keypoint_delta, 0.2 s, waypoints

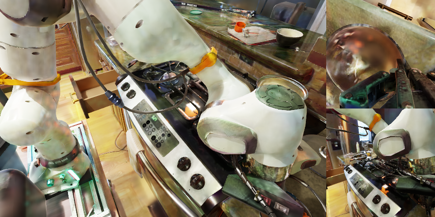R 258 525 196, 21 97 -11, -77 24 59, 4. Camera 802, 0 68 73, 100 0 0

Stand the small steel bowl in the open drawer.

R494493501491502501498499496
